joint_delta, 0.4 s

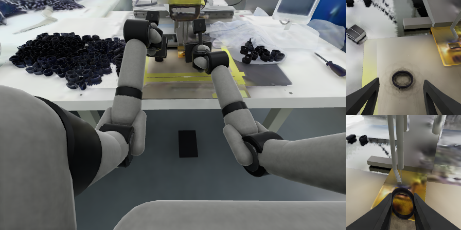R joints -21 -15 -8 -85 -4 35 -1, 759 -10 45, 94 25 -26, 25 -97 -1, 26. L joints -27 -4 -1 -100 5 71 -2, 717 128 56, 81 -12 -57, -15 -99 -1, 55. Torso joints 400. Base. Camera 66 60 368, 69 1 -72, 1 -100 0

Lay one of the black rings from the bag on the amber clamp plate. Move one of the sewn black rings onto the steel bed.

R467472528609481428500496 L500500500500500500500501 B500500500
